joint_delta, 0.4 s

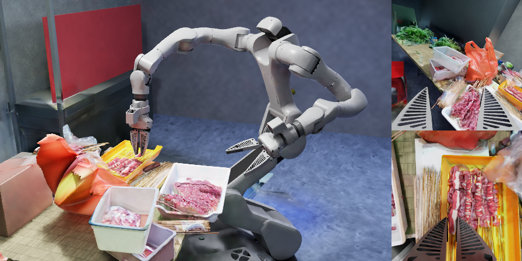R joints 29 -8 -123 -53 95 -61 21, 603 -58 126, 9 11 -99, 75 -66 -1, 20. L joints 128 1 -55 -150 -57 39 -16, 354 434 248, 93 -1 -37, 11 -95 30, 116. Camera 970 1686 874, -32 -88 -34, -94 34 0

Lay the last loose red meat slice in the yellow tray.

R486503488519481516521499
